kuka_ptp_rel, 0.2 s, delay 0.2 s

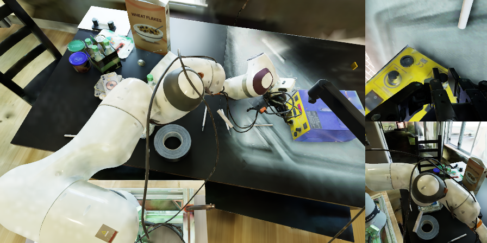R joints -19 94 -60 -57 14 132 43, 381 -697 36, -51 -59 -63, 78 -2 -62, 18. Camera -10 -188 809, 44 -3 -90, 0 -100 4

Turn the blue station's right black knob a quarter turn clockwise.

PTP_REL {A1 -5.13, A2 -8.05, A3 9.81, A4 -7.75, A5 1.40, A6 13.88, A7 -3.12}
GRIP(0.2)
